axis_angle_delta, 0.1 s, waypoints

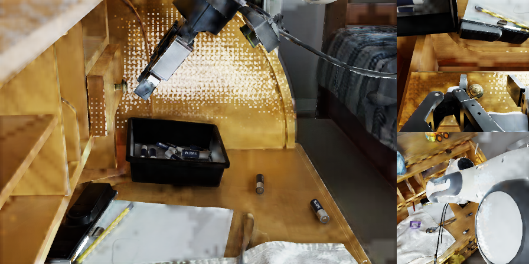R 701 -84 201, 58 19 -79, -33 95 -1, 48. Camera 440 544 396, 26 -89 -37, -96 -28 0

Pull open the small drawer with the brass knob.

position: 2.4 -0.4 -0.4; rotation: 0.85 -0.19 -0.49 1.2; gripper: 4.0
